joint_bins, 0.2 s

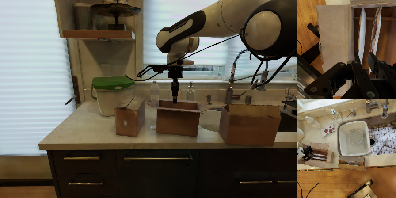R joints 12 21 -25 -86 12 96 119, 620 -76 179, -14 8 -99, 71 -69 -15, 23. Camera 53 462 434, 79 -53 -30, -55 -83 0

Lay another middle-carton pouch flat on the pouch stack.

128 130 129 122 130 135 126 65
